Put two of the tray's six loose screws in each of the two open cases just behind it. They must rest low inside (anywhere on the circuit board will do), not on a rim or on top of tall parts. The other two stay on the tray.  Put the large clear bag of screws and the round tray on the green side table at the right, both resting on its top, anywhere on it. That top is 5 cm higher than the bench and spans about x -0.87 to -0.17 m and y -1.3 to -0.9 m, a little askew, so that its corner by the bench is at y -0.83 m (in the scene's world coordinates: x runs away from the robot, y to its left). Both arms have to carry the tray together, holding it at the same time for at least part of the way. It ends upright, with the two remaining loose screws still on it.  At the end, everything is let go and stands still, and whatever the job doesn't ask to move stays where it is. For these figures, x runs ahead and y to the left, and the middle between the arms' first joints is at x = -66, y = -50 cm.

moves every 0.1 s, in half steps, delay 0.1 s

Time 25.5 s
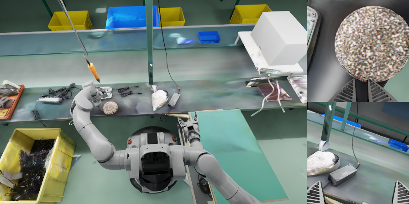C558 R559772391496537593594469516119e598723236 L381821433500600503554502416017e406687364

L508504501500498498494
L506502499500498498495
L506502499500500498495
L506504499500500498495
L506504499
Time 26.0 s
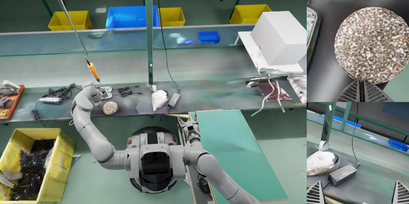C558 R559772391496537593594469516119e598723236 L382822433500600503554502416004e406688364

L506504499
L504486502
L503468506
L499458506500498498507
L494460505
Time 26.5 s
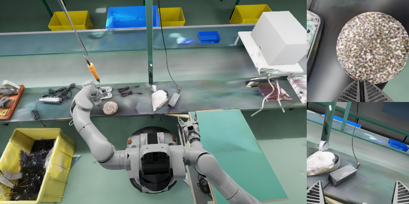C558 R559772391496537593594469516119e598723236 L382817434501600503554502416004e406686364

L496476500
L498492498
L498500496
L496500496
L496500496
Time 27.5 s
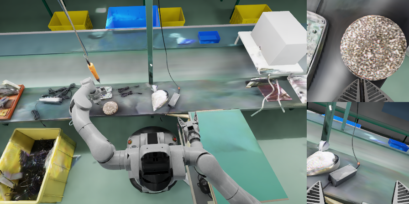C558 R559772391496537593594469516119e598723236 L382814434501600503555502416004e405684363

hold
L501500512506494499500
L500498522510486497500
L508494545519474490500
L506494562527464487500
L502496564531456487500
L503496568533454485500
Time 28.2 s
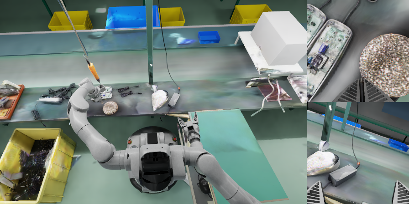C558 R559772391496537593594469516119e598723236 L383812448505597523575512434004e400684360

L503498568533454485500
L500500566533452485500
L501506568533452485500
L501510570533454485500
L504516578533454485500
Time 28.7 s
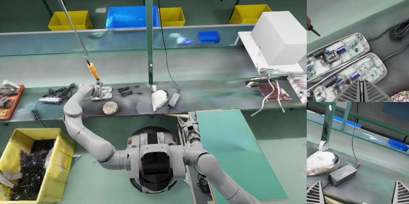C558 R559772391496537593594469516119e598723236 L383810468500584554596515476004e393689355

L504520582533454485500
L504522584533454485500
L506522582533456485500
L506530564525466490500
L507536548517476492500
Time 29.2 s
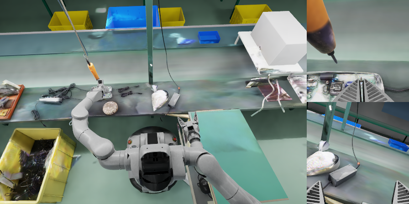C558 R559772391496537593594469516119e598723236 L383813489485567573598503517004e398702358

L507536529510488495500
L505538514
L505522506500498498514
L506506503500498498510
L504500502502498498505
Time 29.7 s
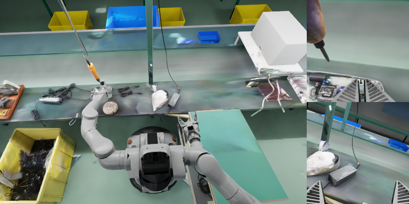C558 R559772391496537593594469516119e598723236 L384819494483564575598501522013e405711362

hold
hold
hold
L502480496
L503464488500500500500
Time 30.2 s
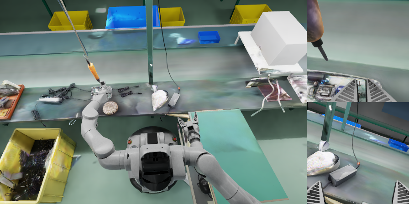C558 R559772391496537593594469516119e598723236 L384819493482564574597500523013e403709361

L509454473495516507506
L512458459487530511506
L513474452481540516500
L516486454480546518500
L519494452478550518500
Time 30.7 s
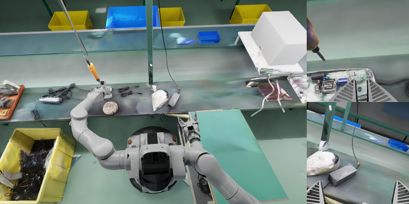C558 R559772391496537593594469516119e598723236 L389813482495572569599512494018e395698357

L520494454478550520500
L520494454478548520500
L524494454478548518500
L522492456480548518500
L520494456480548520500
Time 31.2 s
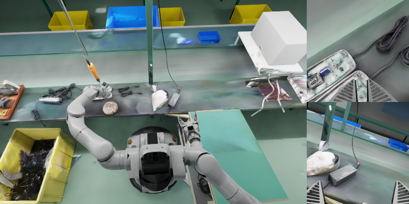C558 R559772391496537593594469516119e598723236 L394814469509585551583522448018e396689358

L520494456480548520500
L524492459480550518500
L524494459480550518500
L524496459480550520500
L523498464480548518500
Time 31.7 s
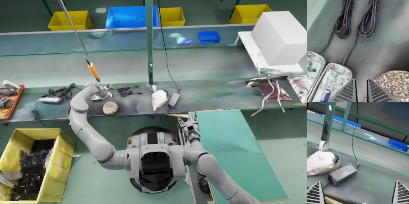C558 R559772391496537593594469516119e598723236 L399815455511595528548520414018e403685362

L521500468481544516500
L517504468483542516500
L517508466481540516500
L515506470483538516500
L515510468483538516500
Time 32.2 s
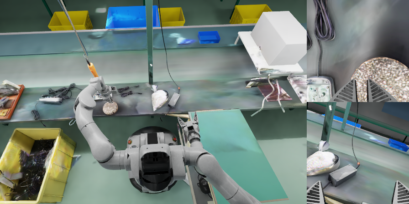C558 R559772391496537593594469516119e598723236 L403816447504599509512509401018e412686367

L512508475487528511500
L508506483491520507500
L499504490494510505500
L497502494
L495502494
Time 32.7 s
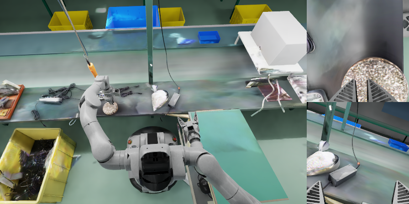C558 R559772391496537593594469516119e598723236 L405817444500600503497503400018e417687369

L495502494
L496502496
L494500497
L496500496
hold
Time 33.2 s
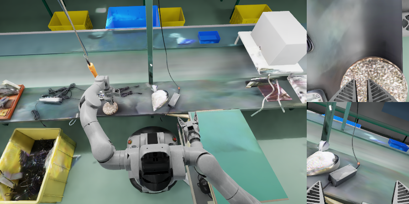C558 R559772391496537593594469516119e598723236 L405818443499600502496502400018e417687369

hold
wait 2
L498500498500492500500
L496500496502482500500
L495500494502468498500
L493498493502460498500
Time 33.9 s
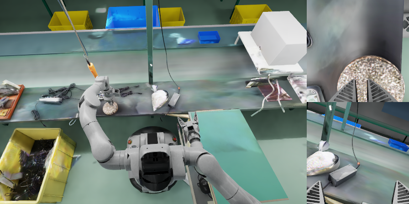C558 R559772391496537593594469516119e598723236 L403818441498600502508502400018e416686368

L493498495502456498500
L493498495502454498500
L491498493502454498500
L493500493502454500500
L491500493502454500500
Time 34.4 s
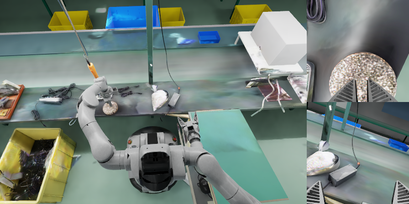C558 R559772391496537593594469516119e598723236 L401817439499600502547503412018e414684368

L491500491502454498500
L491502487500454498500
L489502487500454500500
L489504489500454500500
L489504487500454498500
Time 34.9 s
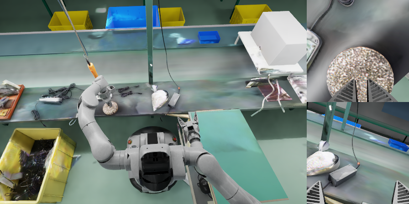C558 R559772391496537593594469516119e598723236 L399817437499600503578503438018e414685367

L487504485500454498500
L487504485500454500500
L487504485500454500500
L486504483500454498500
L484506481500454498500
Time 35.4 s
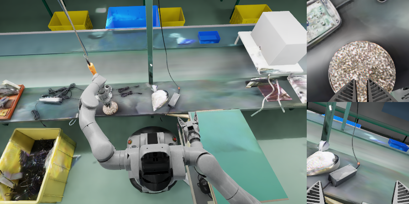C558 R559772391496537593594469516119e598723236 L397817435499600504597502475018e413687367

L484506481498452500500
L484506481498454500500e500514502
L486506481498454498500
L483500490500454500500
L485502485500454500500
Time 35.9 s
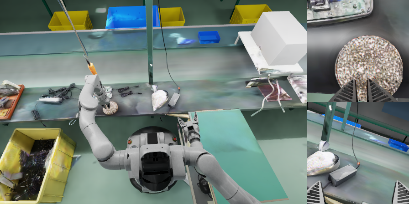C558 R559772391496537593594469516119e598723236 L394817432499600503599500516018e409690366

L482506484500456500500
L483504488500458500500
L487504491500468500500
L489502495500478500500
L494502497500490500500
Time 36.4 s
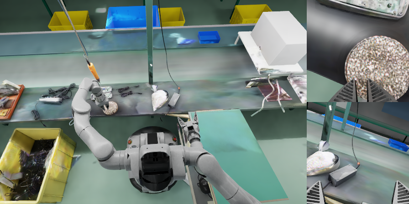C558 R559772391496537593594469516119e598723236 L392817429499600503589500546018e401691361

L498502498
hold
hold
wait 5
L495500511504496502500
L490500521508492503500
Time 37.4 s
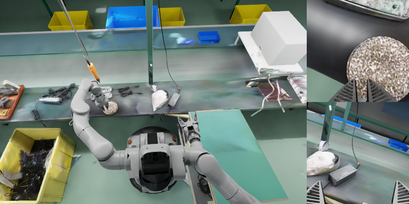C558 R559772391496537593594469516119e598723236 L391818430498600504588500548018e399691360

L481498536515488505500
L476496546519484508500
L478496540517486506500
L485496530513492505500
L492496517506496503500
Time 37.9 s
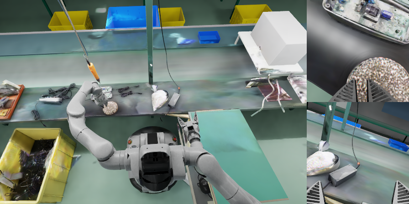C558 R559772391496537593594469516119e598723236 L386818438492599515582498557018e394690356

L499494508
L501494506
L501496506
L500496504
L500496504
L500498504
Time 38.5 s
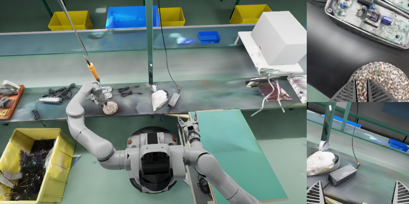C558 R559772391496537593594469516119e598723236 L386818439492598516582498558018e394690356

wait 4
L495504507
L491510513
L493516513
L495518513
L499516506
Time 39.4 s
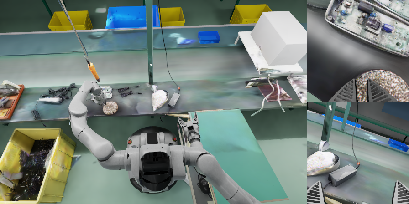C558 R559772391496537593594469516119e598723236 L384819443491598517581498558018e397692359

L502514500
L504512498
L504510498e511508507
L504508496498502498495
L504506496498502498495
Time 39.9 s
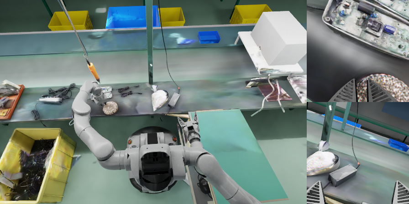C558 R559772391496537593594469516119e598723236 L383821443491598516582498558017e400694361

L506504497498502498494
L506506495498500498495
L505508493500500500495e494504497
L505508493500500500495e493504495
L502504496
